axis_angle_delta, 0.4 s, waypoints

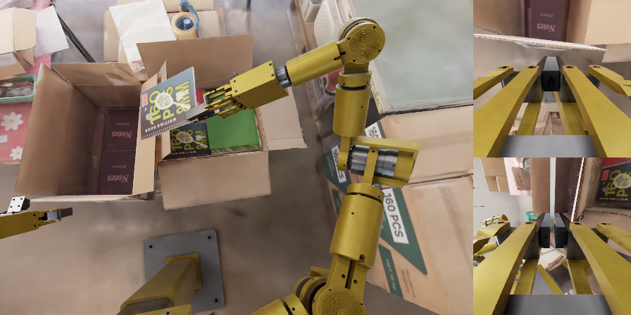R 479 -221 611, 0 82 -57, -1 -57 -82, 5. L 307 164 456, 16 -10 -98, -4 -100 9, 0. Camera 228 -247 1139, 24 -11 -96, -15 -99 8

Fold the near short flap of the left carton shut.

right position: 0.2 0.6 -0.2; rotation: 0.47 -0.69 -0.54 0.1; gripper: 0.0
left position: 0.0 0.2 0.1; rotation: 0.54 -0.68 0.49 0.5
